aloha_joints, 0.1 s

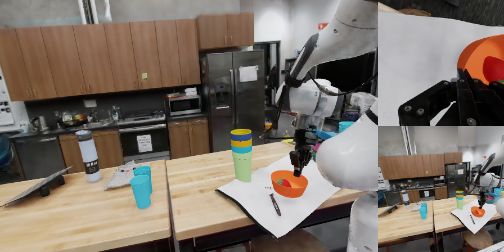R joints -24 -21 0 -161 19 130 -55, 308 -85 96, -6 28 -96, -30 91 28, 3. Camera -222 447 479, 94 -24 -24, -27 -96 -10
[-0.415, -0.373, 0.004, -2.809, 0.323, 2.264, -0.960, 0.04]

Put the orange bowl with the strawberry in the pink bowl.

[-0.443, -0.434, 0.006, -2.787, 0.268, 2.168, -0.917, 0.01]
